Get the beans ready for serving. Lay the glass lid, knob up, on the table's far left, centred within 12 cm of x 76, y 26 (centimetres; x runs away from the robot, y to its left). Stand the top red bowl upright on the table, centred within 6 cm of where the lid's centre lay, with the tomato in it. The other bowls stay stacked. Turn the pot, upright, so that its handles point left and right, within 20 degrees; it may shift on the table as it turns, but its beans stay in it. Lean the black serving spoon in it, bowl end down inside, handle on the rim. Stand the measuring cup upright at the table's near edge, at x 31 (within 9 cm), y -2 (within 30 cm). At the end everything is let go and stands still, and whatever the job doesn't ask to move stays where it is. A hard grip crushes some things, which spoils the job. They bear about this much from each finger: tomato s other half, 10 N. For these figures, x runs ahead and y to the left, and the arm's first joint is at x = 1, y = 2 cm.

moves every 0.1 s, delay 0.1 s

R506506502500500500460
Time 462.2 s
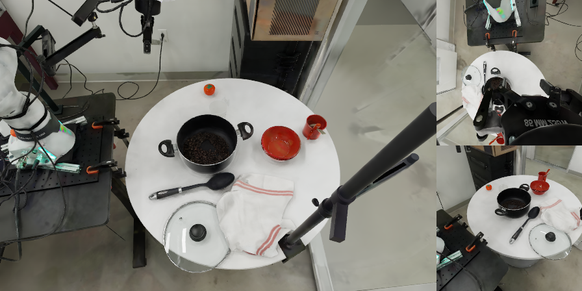C558 R439638430478595478483519597088e356536386

R511513503500500499460
R524526507501501498460
R534537509501501497470
R547549510501502496486
R556557512501503495493
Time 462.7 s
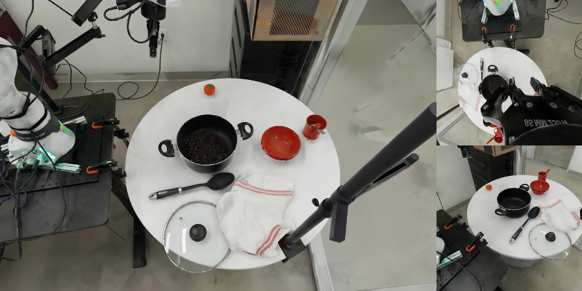C558 R443645432481596480483517597044e361537387

R562561514501504494500
R565562516502505493500
R566562517502505492500
R566561517503505492500
R566561517503505492500
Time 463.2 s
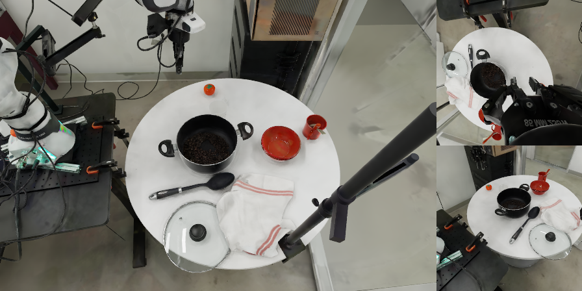C558 R463668437488598485487514598040e382545391

R565561517502505491500
R565562517502505492500
R563563518502504492500
R556559516501503494500
R550555514500503494500
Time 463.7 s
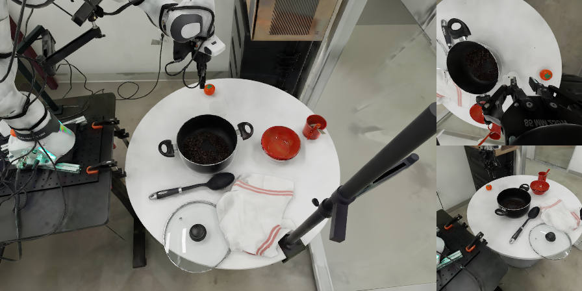C558 R483691442496599490492510599040e402559396

R538544510499502496500
R528534507499502497500
R519518504499502497500
R514507503498501497500
R511499501498501497500
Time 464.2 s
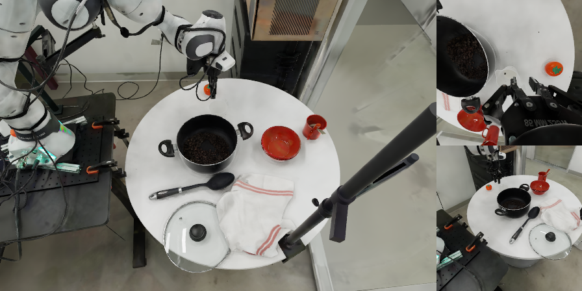C558 R492707444498600491494509599040e412572400

R509496501498501497500
R507496500498501497500
R506497499498501498500
R505498500
R503499500
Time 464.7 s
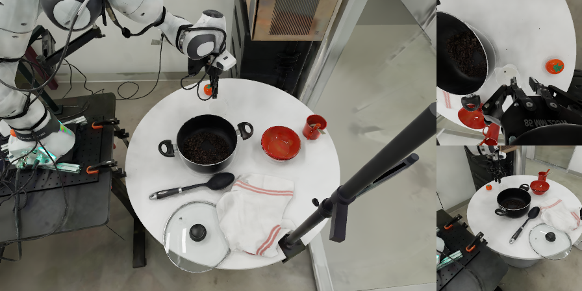C558 R494707445500600490494510599040e412573400

hold
hold
hold
hold
hold
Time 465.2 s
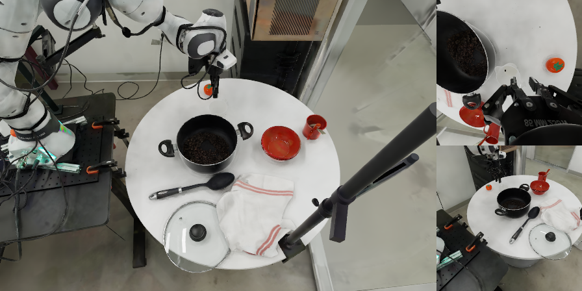C558 R495706445500599490495510599040e412573400

hold
hold
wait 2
R500502500500496500500
R500504499500492500500
R499509498500485500500
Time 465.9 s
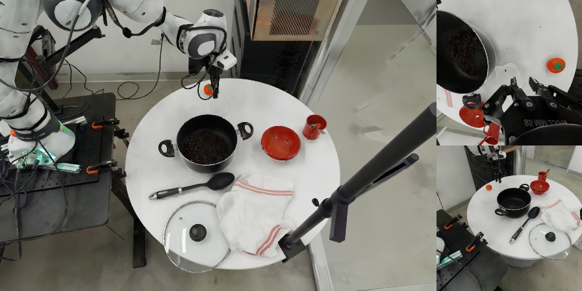C558 R495707444500599489494511599040e412574400

R499513498501478500500
R499521498502476500500
R498528498503477501500
R498533496503483501500
R498534496503489501500
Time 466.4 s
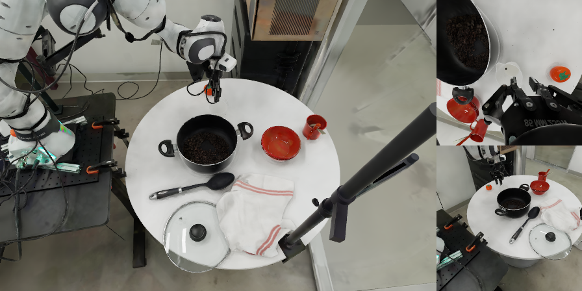C558 R495713443503599487473513595040e414577401

R500529497503493500500
R502523499503495500500
R504513500503496500500
R504506500503497500500
R504501500503497499500
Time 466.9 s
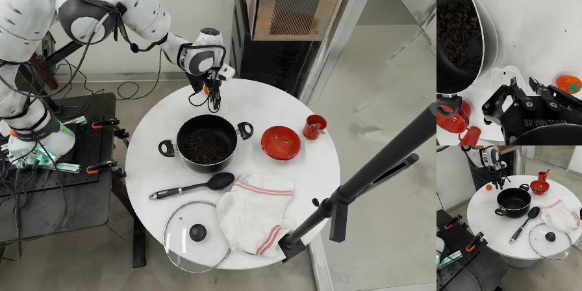C558 R494723442502599488468512594040e417582401

R504499500503497499500
R503499500502497499500
R502499499502497500500
R501499499502497500460
R500500499502498500460
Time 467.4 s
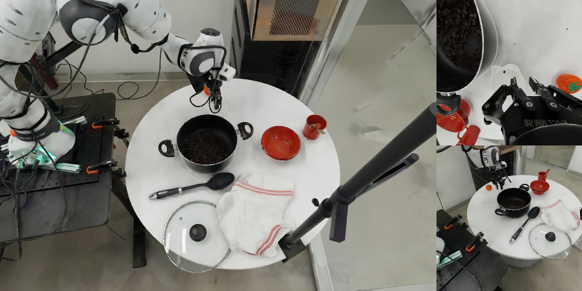C558 R495723442503599489467512594040e417583401

R499500500501499500461
R496500501501500501478
R495501502501500501493
R495500502
R495500502
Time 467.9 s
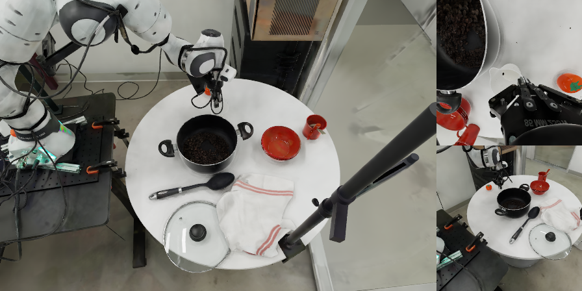C558 R496723442504599490466511593004e417583400

R496500501
R496500501
R496500500
R496500500
R497500500
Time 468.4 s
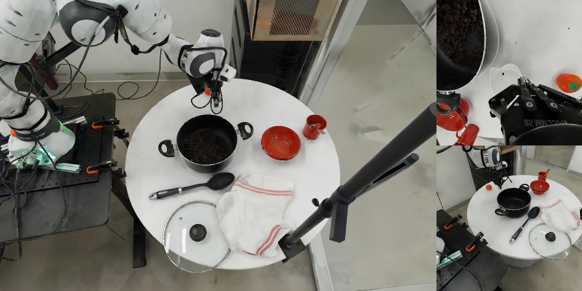C558 R496723442504599490466510593004e417582399

R497500500
R497500500
R497500500
R497500500
R497500500
R497500500
R497500500
R497500500
R497491500
R497482500
R496472499
R498462498
R487459499
R474460500
R451467498
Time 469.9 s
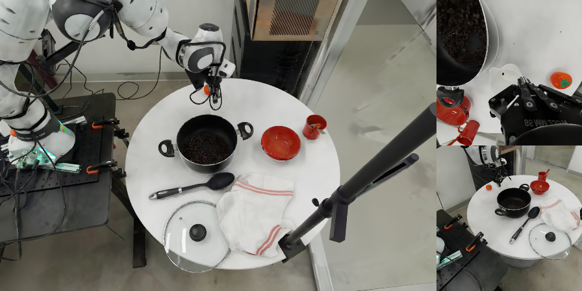C558 R494717444504600492465509593004e415577398

R433472495
R421480487499504500497
R415484479498504499497
R415489471498504498497
R418492464498504497497
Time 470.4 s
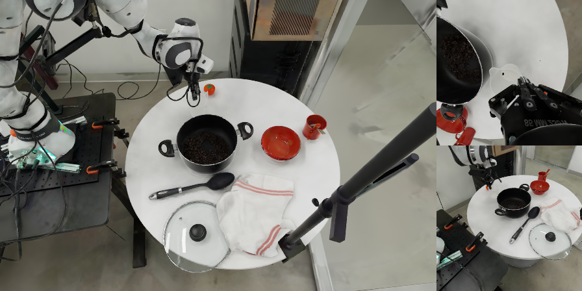C558 R469713443501600492463507592004e406564397

R424495460497503496497
R428497459498503496497
R437497464498503496497
R446497468498503495497
R457496474498503495497
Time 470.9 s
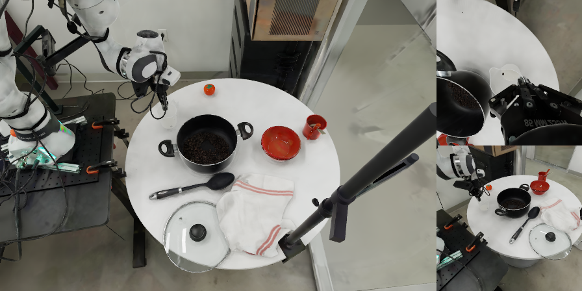C558 R437716431499600492463507593004e397555397

R466496478498503495497
R475496483499503496497
R482497486499503496497
R490500489499503496497
R496503491499503495497
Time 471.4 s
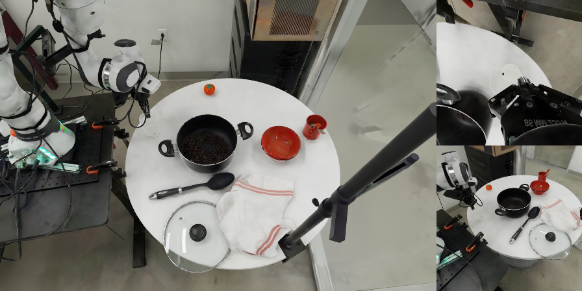C558 R421719424500600491463508593004e393553400

R503506495499502495497
R508510498499502496497
R511510500499502497497
R513508500499502497497
R516505500499502497497
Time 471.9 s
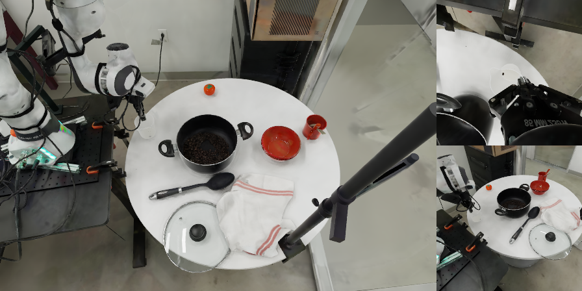C558 R416721422501600491464508593004e391554405

R518503501499502496497
R519502501499502496532
R519502501499502496532
R516502502499502497532
R511503502499501498518
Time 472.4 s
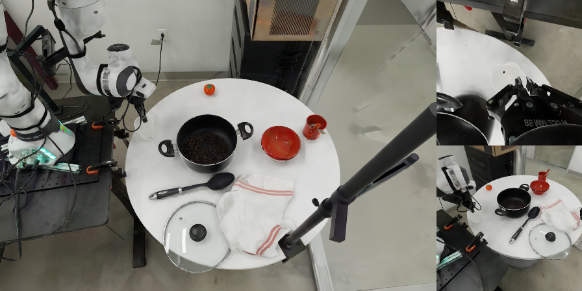C558 R419722422503600491465509593024e392555406

R505503501499501499505
R501502499
hold
R499499499
R499498499
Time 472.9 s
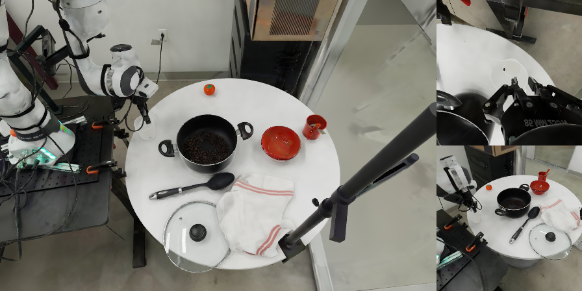C558 R421723422504599490466511593036e392556408

R499498499
R499498499
R499498499
R499498499
R499498499
R499498499
R499498499
R499498499
R499498499
R499498500
R499498500
R499498500
R499498500
R499498500
R499498500
R499498500
R500498500
R500498500
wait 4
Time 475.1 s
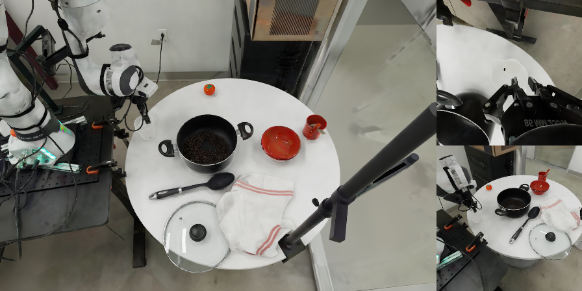C558 R421722422504599490466511593036e392555407

hold
R499492501
R499482502
R499472503
R499463503
R503465493501502500500
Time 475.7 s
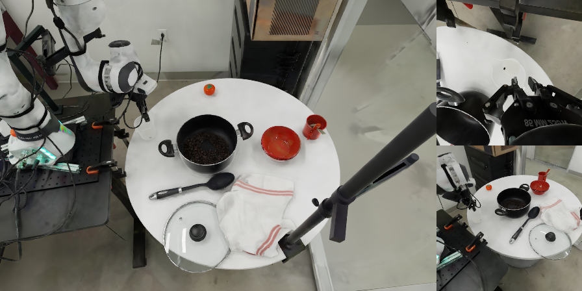C558 R421719423504599489466511594036e390552403

R506470483502504500500
R513477465502507499540
R519482453502509499540
R527484439503511498539
R533484430503512497526
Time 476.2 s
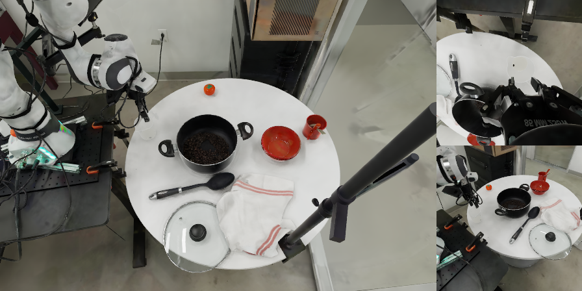C558 R425709413505599489474512596056e383545391

R536484426504514496513
R537484426505515495500
R538486427505516495500
R539489427505517494500
R540493426504517494500
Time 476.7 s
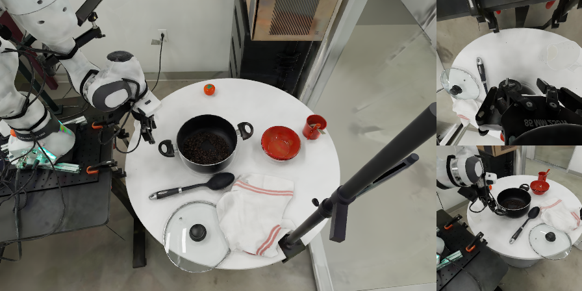C558 R437703384507599490494510599075e381542379

R544496425504517493500
R547501423503517493500
R549506424503516494500
R550514425503516494500
R552522426504515495500
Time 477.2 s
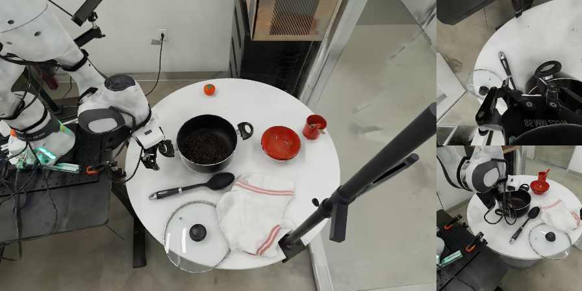C558 R449698354513599490519507598075e381543369

R553528425504514495500
R554531425504513495500
R555532424504512495500
R555533425503511496500
R551533432503509497500
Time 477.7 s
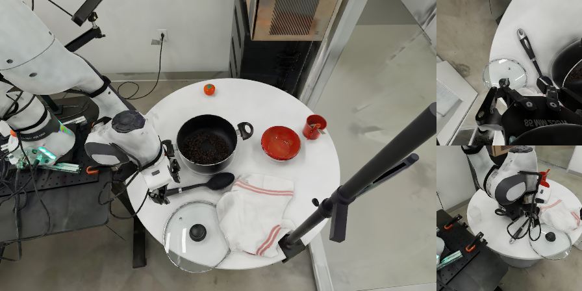C558 R462701325516598489538504593075e388550356

R548533439503507497500
R541534456503504498500
R534534469503502498500
R525530484503500499500
R519525494503499499500
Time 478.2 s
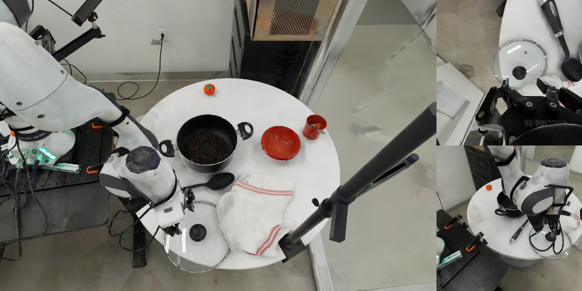C558 R473707305518598488546502589075e394559344

R515520499
R512516501
R511515500
R510515500
R509515499
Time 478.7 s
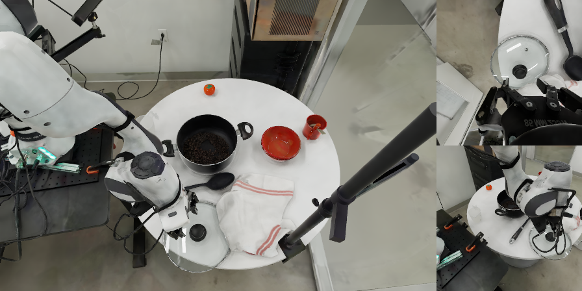C558 R475709304518598489545501589075e396562342

R506513499
R503509499
R501504500
hold
R500496501
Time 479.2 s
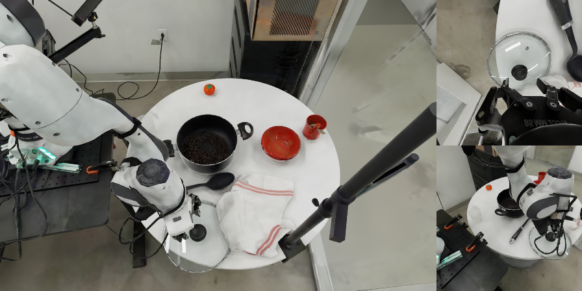C558 R477713304518598491545500589075e398566340

R499496501
R499496501
R498496501
R498496501
R498497501
R497497501
R497497501
R497497501
R497498501
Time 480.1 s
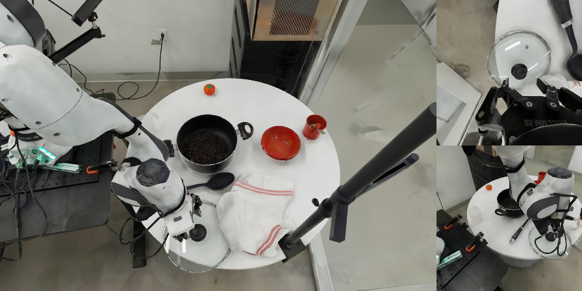C558 R478713304519598491545500589075e398566340

R497498501
R497499501
R498500501
hold
hold
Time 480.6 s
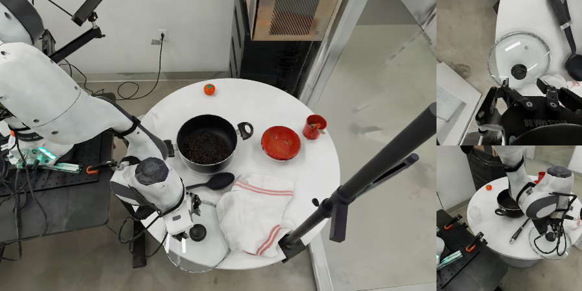C558 R477712304519598491545500589075e398565340

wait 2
R502510499
R504520498
R507533497
R510545495
R513547494
R516545493
R516534493
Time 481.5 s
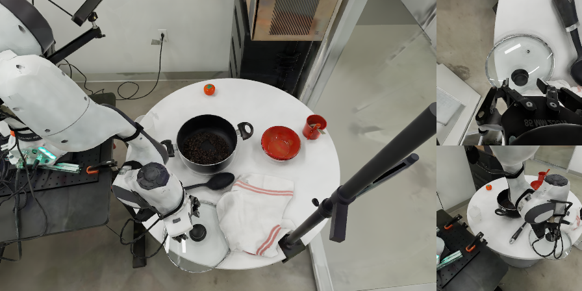C558 R476720305518598492545499589075e401569339

R515523493
R513515493
R511510494
R510510495
R509510496
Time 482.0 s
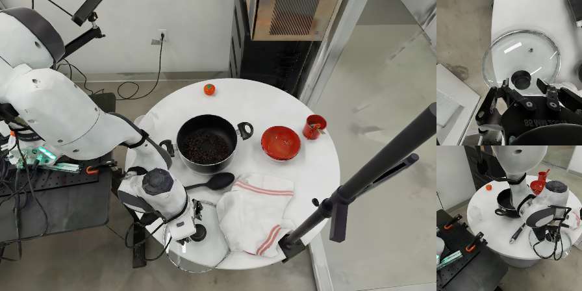C558 R478724304518598492545499590075e404574338

R507510497499500500460
R506509498499501500460
R503506498500501500460
R502503499500501500460
R500500500500500500500
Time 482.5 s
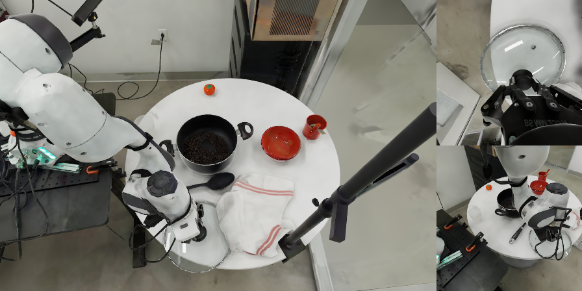C558 R480727303518598491544500590045e406577338

hold
hold
R500500500500500500514
R500500500500500500530
R500500500500500500530
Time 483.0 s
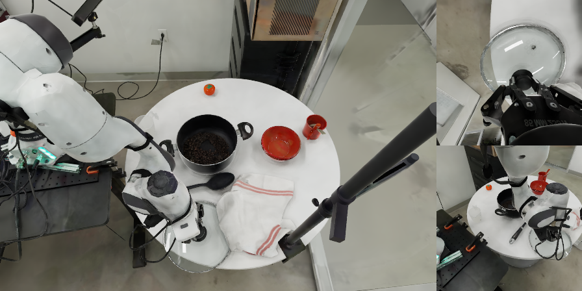C558 R480727303518598491544500590048e406577338

R500500500500500500524
R499499500500500500511
R499498500
R499498500
R499498500
R499498500
R499498501
R499498501
R499498501
R499498501
R499498501
R499498501
R499498501
R499498501
R499498501
R499498501
R499498501
R499498501
R499498500
R498499501
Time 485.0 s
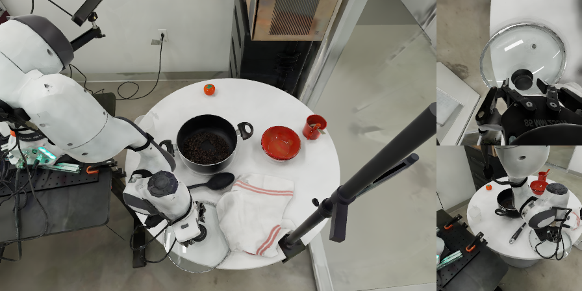C558 R480727303519598491544500590075e406577338

R498499501
R498500501
R498500501
R498500501
hold
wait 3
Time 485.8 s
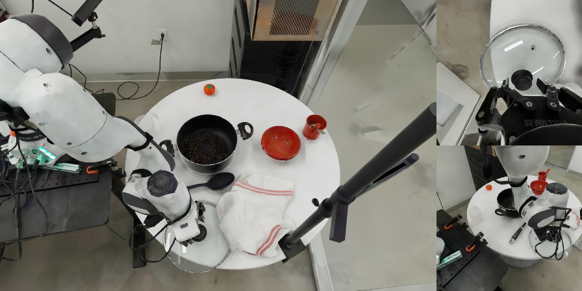C558 R480727303518598491544500590075e406576338

R499492500
R497484501
R495472502
R492464504
R490463505
R490465506502501501500
R491476506
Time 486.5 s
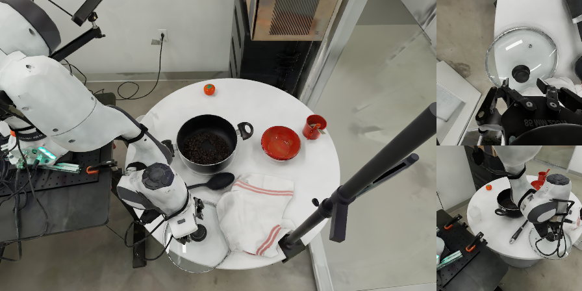C558 R479717303519598489544501590075e402570340

R493485505
R496494503
R498499502
hold
hold
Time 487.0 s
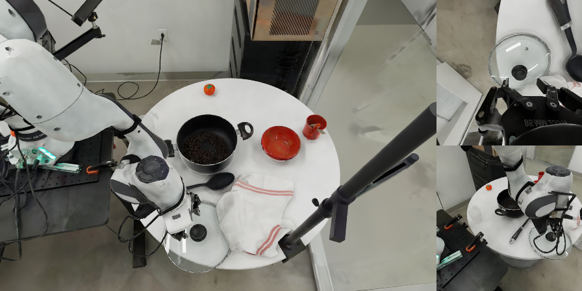C558 R476712304518598490545501589075e399565342

hold
hold
hold
hold
R501500498
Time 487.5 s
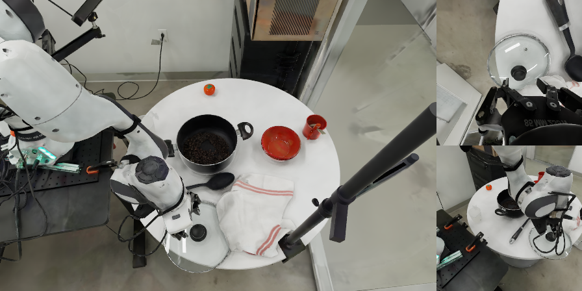C558 R476712305518598491545500589075e398565341

R502500498
R502500499
R502500499
R502500499
R502500499
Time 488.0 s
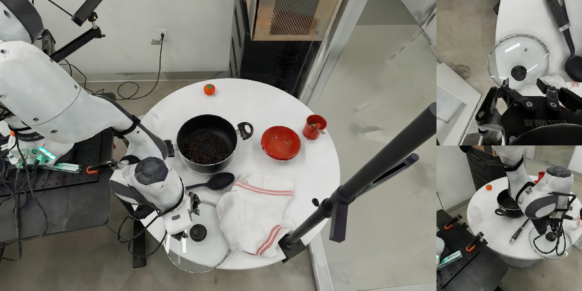C558 R476712305518598491545500590075e398565341

R502501499
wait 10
R504511499
R507521497
R509534495
R511543492
R511542491
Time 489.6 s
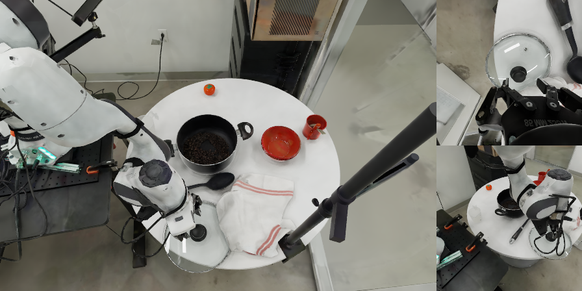C558 R477716305517598492544499590075e400568340

R511536491
R509523492498501498500
R507511493498501498500
R505502494498501498500
R504498495
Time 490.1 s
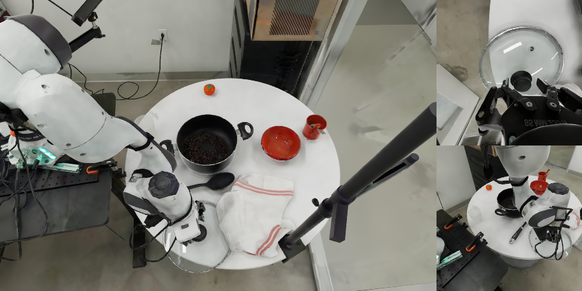C558 R480727304517598493544499590075e406577337

R502498496
R501498497
R500499498499501499460
R500500499499501499460
R499500500500501499460
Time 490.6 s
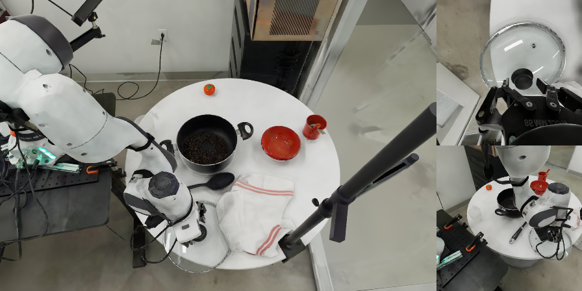C558 R481727302518598491544500590066e406577338

R499500501500501500460
R498501502500501500460
R498501502500501500460
R498501502500501500460
R498501502
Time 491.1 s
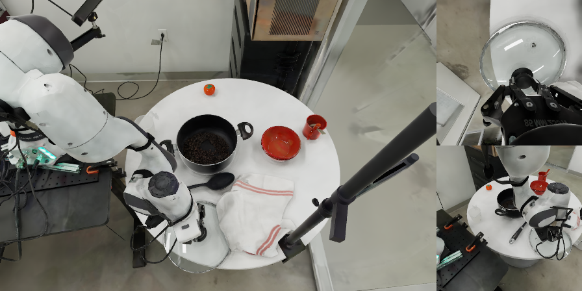C558 R481727302519598491545500589046e406577338

R498501502
R498501502
R498501502
R498501502
R498501502
R498501502
R498501502
R498501502
R498501502
R498501502
R498501502
R488500499
R479498496
R465496492
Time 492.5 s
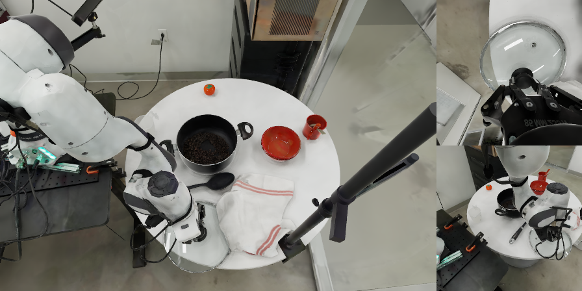C558 R481727302520598490545500589046e406577338

R451494488
R446491487501498502490
R447488489501496503490
R459473501500492503490
R472459513500490502490
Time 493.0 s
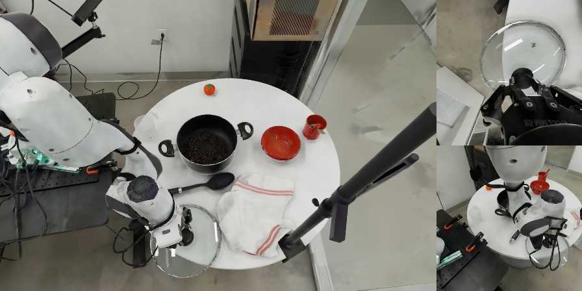C558 R468727299519598490548500588046e402573336

R488439532500488500490
R501420544499486499490
R510412555499485499490
R512410560498485500490
R514420565497485501490
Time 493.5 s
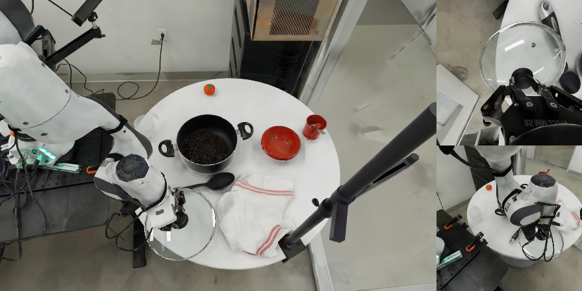C558 R466713313520598494540497592046e394561342

R517431569497486501490
R522446573497487501490
R527457576497487500490
R532466577498488499490
R535471576498488499490
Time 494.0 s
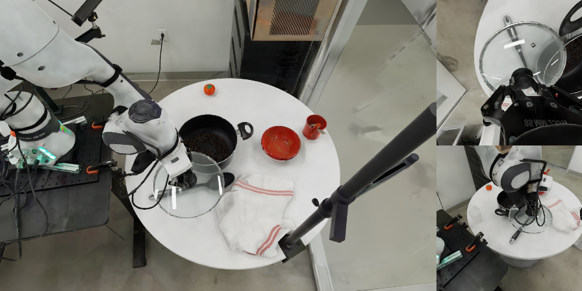C558 R474696342519598497525498597046e388549357

R537475574497488499490
R541476572497487499490
R545477571496487499490
R548479572497486498490
R551483573497486498490
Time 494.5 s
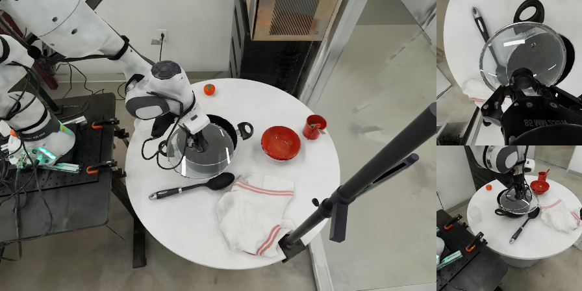C558 R484692374519598500511498599046e392549367

R552486575498487498490
R553488575498487498490
R553488576498487498490
R554488577498488498490
R554487578498488498490
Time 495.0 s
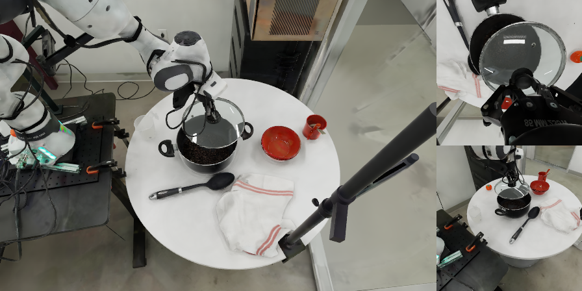C558 R495691404519598503496498600046e399554376

R556489578498488498490
R558491578498488498490
R561500575498488498490
R565508572498489497490
R567524558499489497490
